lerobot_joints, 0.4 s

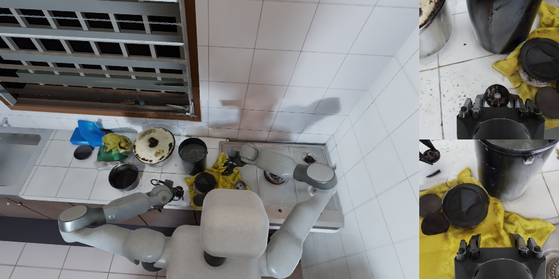R joints 41 53 -92 93 68 -34 -29, 513 -31 80, 10 40 -91, 99 -16 4, 58. L joints -7 -13 67 -130 -107 29 -47, 383 224 52, 48 -13 -87, -25 -97 1, 49. Camera -112 8 1351, 55 4 -83, 6 -100 0
{"right_j1.pos": 40.5, "right_j2.pos": 53.1, "right_j3.pos": -91.9, "right_j4.pos": 92.9, "right_j5.pos": 67.7, "right_j6.pos": -34.3, "right_j7.pos": -29.2, "right_grip.pos": 65, "left_j1.pos": -7.0, "left_j2.pos": -13.0, "left_j3.pos": 67.2, "left_j4.pos": -129.9, "left_j5.pos": -107.1, "left_j6.pos": 28.8, "left_j7.pos": -47.5, "left_grip.pos": 54}

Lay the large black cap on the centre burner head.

{"right_j1.pos": 43.5, "right_j2.pos": 56.7, "right_j3.pos": -95.0, "right_j4.pos": 102.3, "right_j5.pos": 77.8, "right_j6.pos": -35.4, "right_j7.pos": -16.4, "right_grip.pos": 38, "left_j1.pos": -7.2, "left_j2.pos": -10.1, "left_j3.pos": 66.9, "left_j4.pos": -127.1, "left_j5.pos": -107.1, "left_j6.pos": 28.2, "left_j7.pos": -45.2, "left_grip.pos": 6}
